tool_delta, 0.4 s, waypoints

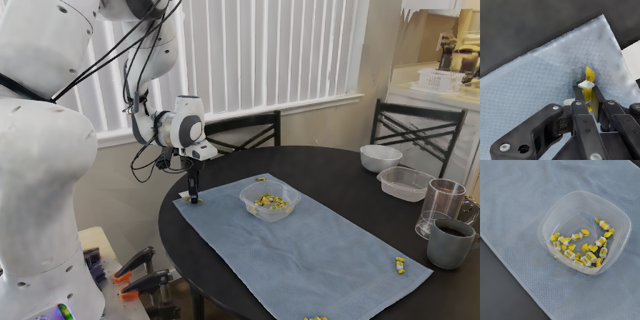R -150 554 946, 0 100 0, -7 0 100, 13. Camera 572, 0 40 92, 100 0 0

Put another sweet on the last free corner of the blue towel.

R500500500500500500519
